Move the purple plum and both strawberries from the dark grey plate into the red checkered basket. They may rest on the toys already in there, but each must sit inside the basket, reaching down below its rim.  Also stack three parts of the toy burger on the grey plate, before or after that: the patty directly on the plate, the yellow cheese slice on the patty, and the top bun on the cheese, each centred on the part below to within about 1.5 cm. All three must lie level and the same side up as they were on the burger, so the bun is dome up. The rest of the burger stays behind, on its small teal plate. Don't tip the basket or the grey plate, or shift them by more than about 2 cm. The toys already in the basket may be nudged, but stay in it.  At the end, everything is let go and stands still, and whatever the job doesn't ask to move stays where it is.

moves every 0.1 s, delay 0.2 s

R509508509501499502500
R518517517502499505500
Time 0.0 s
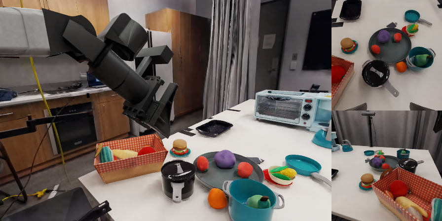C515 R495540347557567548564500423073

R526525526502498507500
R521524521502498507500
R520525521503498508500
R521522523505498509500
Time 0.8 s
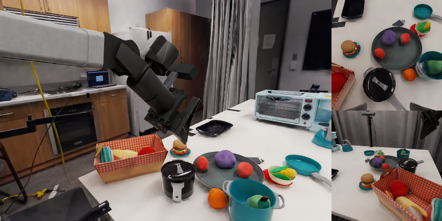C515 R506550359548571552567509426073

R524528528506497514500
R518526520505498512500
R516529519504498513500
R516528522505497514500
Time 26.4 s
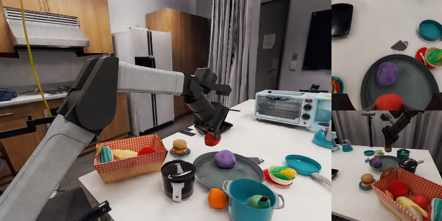C515 R538567393555570545563501422036

R451476501498506503490
R466477498499505501490
R465480497499506501490
R462483496499506502490
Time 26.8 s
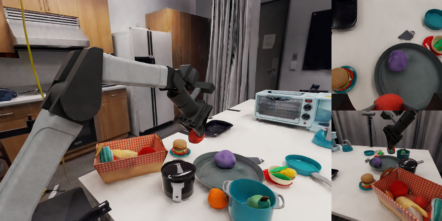C515 R524564396553574542561501420036

R455485496498507504490
R465482498499505502490
R463483500500504502490
R462485498499505502490
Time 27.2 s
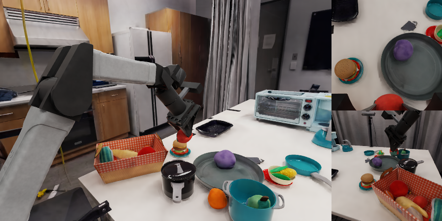C515 R513565397552577536557500418036

R456486497499506503490
R466485497500505502490
R464486498500505502490
R463488498499506502490
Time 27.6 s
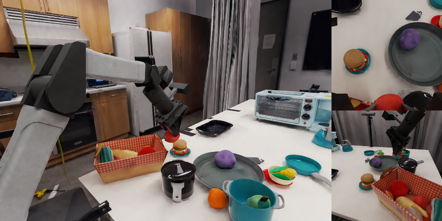C515 R504565399550580533554500416036

R457490497499506502490
R466489496500505501490
R464490498500504502490
R465491498500505502490
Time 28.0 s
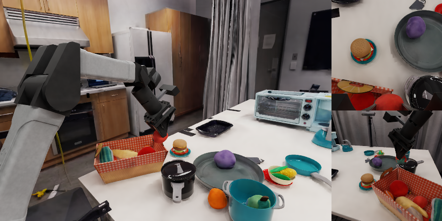C515 R491567401549583528552499414036

R460493499500506502490
R470492498501505501490
R467496500501504501490
R466500499500504501490
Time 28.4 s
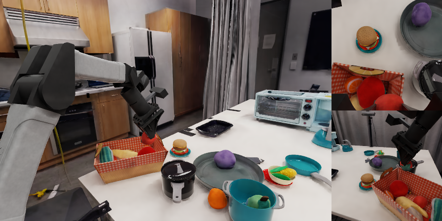C515 R482569403548584525549498413036

R462503500499505502490
R471500499500504501490
R470505500
R470512501
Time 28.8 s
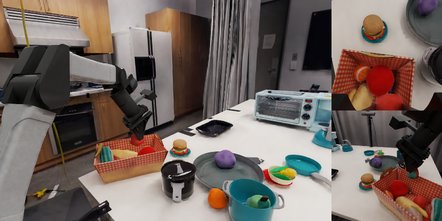C515 R469571405546585523547499412036

R467517502
R474510504
R478511506
R485514506
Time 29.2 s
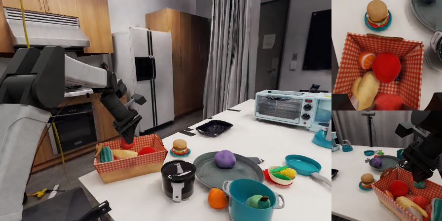C515 R459575405546586521546497411036

R487518506
R489517507
R489513508
R492511507
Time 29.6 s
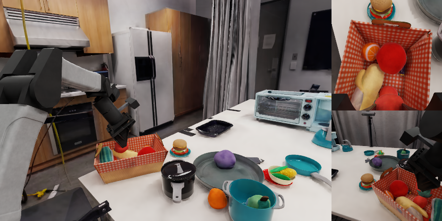C515 R456579405547586520545497411036

R496510506
R498510506
R498511505
R497512505
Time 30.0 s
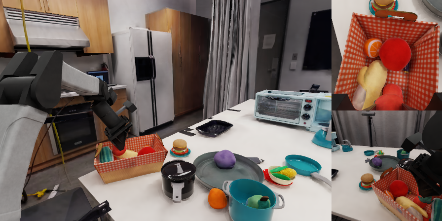C515 R453582406547586521544497410036

R496511505
R497508505
R497505505
R498503504
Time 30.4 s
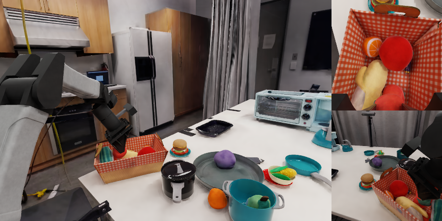C515 R453585406547586520544497410036

R498502504
R498502503
R498502503
R498502502
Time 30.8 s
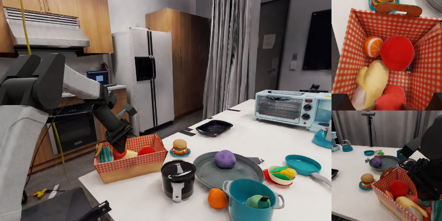C515 R453585407547586521544498410036

R499501502
hold
hold
hold
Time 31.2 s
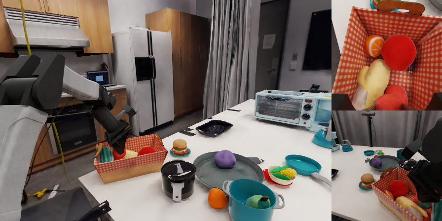C515 R452586407547585522545498410036

hold
hold
R500499499499500501525
R500499499499500501525
R500499499499500501524
